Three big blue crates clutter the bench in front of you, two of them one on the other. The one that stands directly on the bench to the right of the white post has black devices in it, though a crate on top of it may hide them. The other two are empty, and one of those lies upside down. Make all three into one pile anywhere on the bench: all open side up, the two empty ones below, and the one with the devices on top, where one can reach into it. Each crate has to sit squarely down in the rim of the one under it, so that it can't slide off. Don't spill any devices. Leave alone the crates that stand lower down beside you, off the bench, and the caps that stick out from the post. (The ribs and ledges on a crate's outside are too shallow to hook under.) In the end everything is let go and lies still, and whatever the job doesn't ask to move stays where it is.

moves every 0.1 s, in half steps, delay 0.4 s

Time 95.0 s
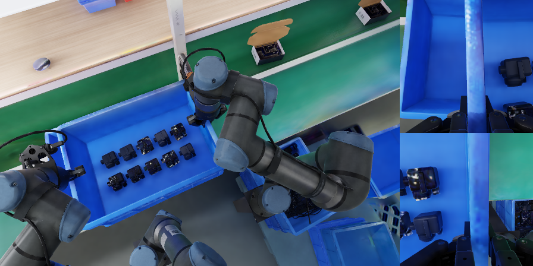C571 R504689322500600500592500539017 L398689278490597524592500539017

R470498498500502500490 L466498501
R470498498 L465498503
R472498498 L470498503
R474498498 L469498505499502502490
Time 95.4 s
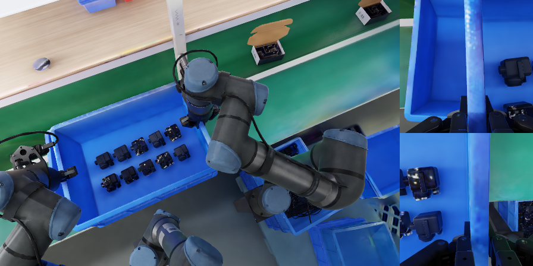C571 R499689320500600500592500539017 L392689277491597524592499538017

R473498500 L468498507
R470498501500502500490 L466498510
R470498501 L465498507
R472498502 L467498508500502500490
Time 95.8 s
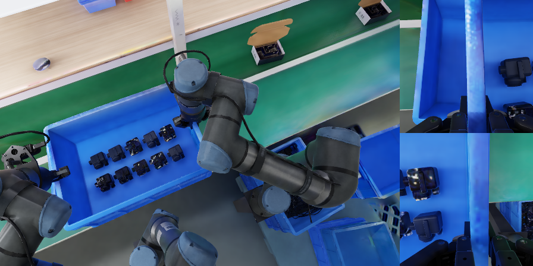C571 R493689320500600500593500538017 L387689277491597524592499538017

R472498502 L469498509
R472498502500502500490 L468498511
R472498502 L468498511502502501490
R472498502 L468498511
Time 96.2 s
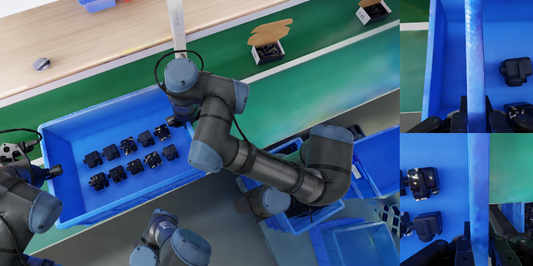C571 R488689321500600500593500537017 L381689279491597523593500537017

R471498504500502500490 L468498511
R471498504 L467498513500502500490
R476500504 L471498510
R477500502 L471498510
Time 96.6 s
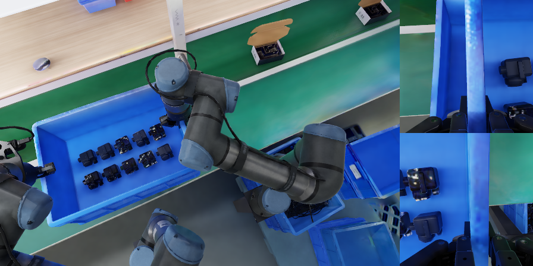C571 R483689321500600500593500536017 L375689280491597524593500536017

R474498503500502500490 L471498510
R472498502 L467498513502502501490
R471498504 L468498511
R472498502500502500490 L468498511500504500490
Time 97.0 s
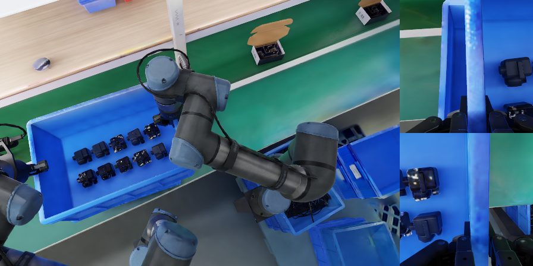C571 R478690322501600500594500535017 L370689282492597524594499535017

R474498503 L469498509
R477498502 L473498509
R486498502 L484498505
R486498502501502503490 L483498507
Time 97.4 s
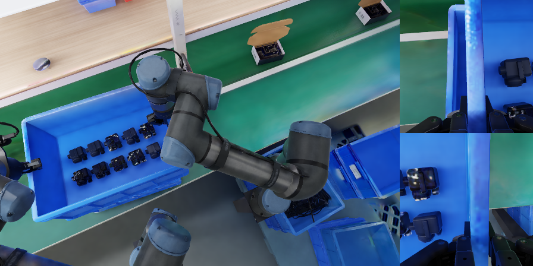C571 R473690322501600500594499534017 L364690284492597524594499534017

R487500500 L481498506
R483500503 L479498507
R486500502 L481498506501502503490
R488498503 L484498505
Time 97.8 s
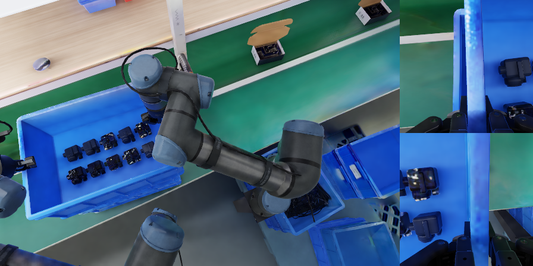C571 R469689323501600500594499534017 L360690286492597524594499533017

R488498501 L484498505
R489498499 L485500504
R491498500500502500490 L487498505
R491498500 L489498504
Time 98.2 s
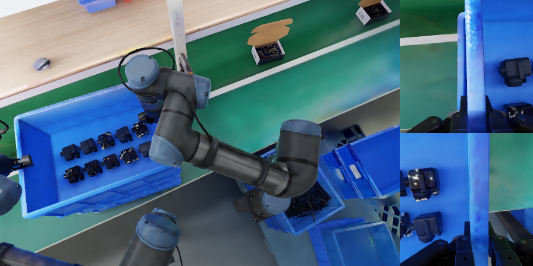C571 R466690323500600500594500533017 L357690287492597524594500533017

R493496501 L489496504
R493498501 L489498504
R494498499 L489498504
R496498500 L492500503
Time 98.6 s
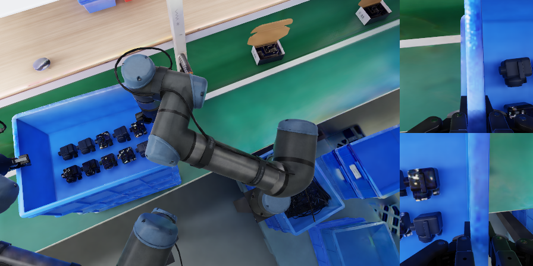C571 R464690324500600500595500532017 L355690287492597524595500532017

R496496500 L492498503
R496498500 L492498503
R496498500 L492496503500502500490
R496498500 L492496503
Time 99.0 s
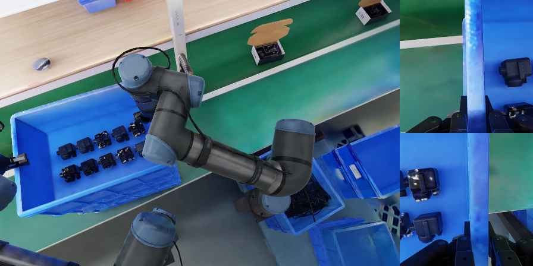C571 R463690324500600500595500532017 L354690288492597524595500532017

R496498500 L492498503
R496498500 L493500501
R496498500 L493498501
R496498500 L492498503
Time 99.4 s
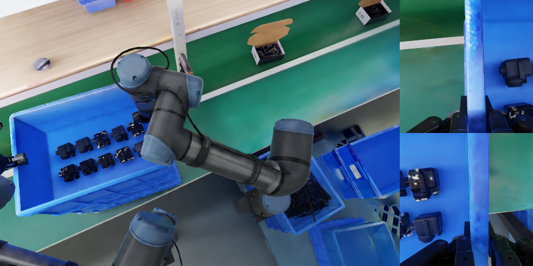C571 R462690324500600500595500532017 L353690288492597524595500532017

R496498500 L492498503
L492498503
L495498502
L496498503
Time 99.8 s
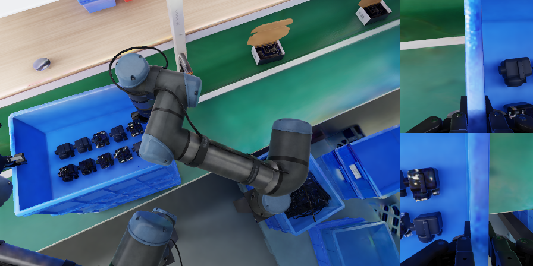C571 R461690324500600500595500532017 L352690288492597524595500532017

hold
hold
hold
hold
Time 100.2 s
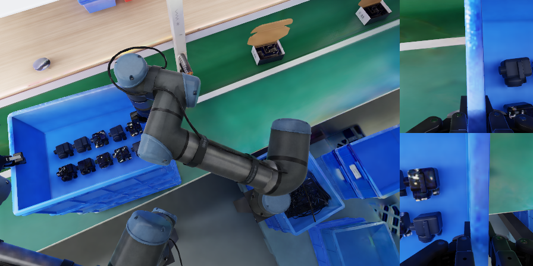C571 R460690324500600500595500532017 L351690289492597524595500532017

hold
R500500500498502499490 L496502503
R499504502 L496504505498500499490
R498506504496502498490 L496508505
R498508504496502498490 L498510504496502498490
R500510504 L498512504
R501512503 L499514506
R501510503 L500510504
R502506501 L501510503
R501506503 L502510501
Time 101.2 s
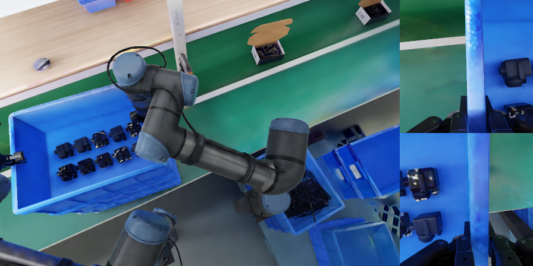C571 R460691324501600498595500531017 L350691290493597523595500531017

R501506503 L502512501
R502506501 L502508501
R502504501 L502506501
R502504501502500501490 L502506501
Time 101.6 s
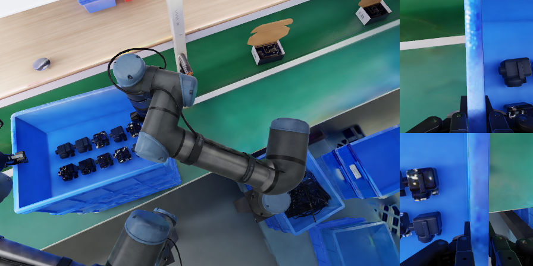C571 R460693325502600498595499531017 L350693290493597522595500531017

R502504501 L502506501504500502490
R503504499504500502490 L502506501
R501504498 L501504498
hold
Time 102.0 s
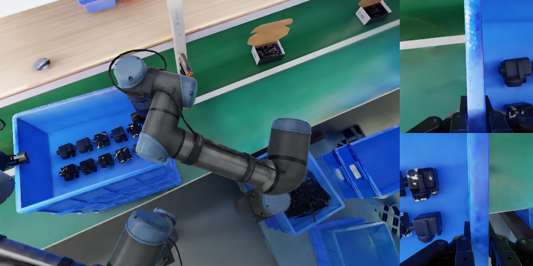C571 R460695325502600498595499531017 L350695290493597522595500531017

R501500498 L501502498
R504500497504500502490 L503502499502500501490
R504502497 L504504497
R502500496 L502504496504500502490
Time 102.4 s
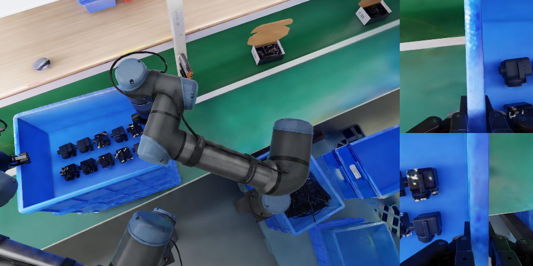C571 R460696325501600499595499531017 L350696290493597524595500531017

R502500496 L502504496
R503500495501500503490 L501502498504500502490
R502500496
R502500496 L501502498
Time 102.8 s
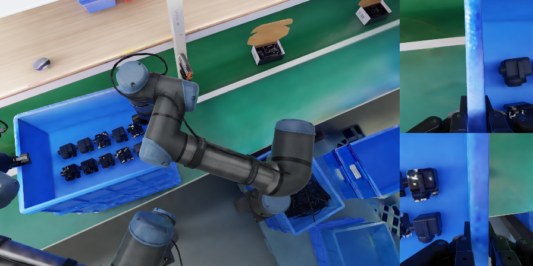C571 R460697325501600501595499531017 L350697290492597524595500531017

R501500498502500501490 L501504498
R502502496 L502504496
hold
hold
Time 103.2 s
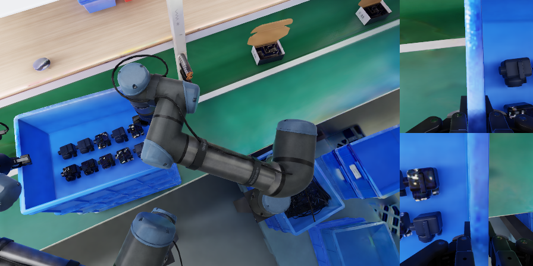C571 R460697324500600501595500531017 L350697290492596526595500531017

hold
hold
R502490501 L502494501
R502484501496500498490 L502486501496500498490
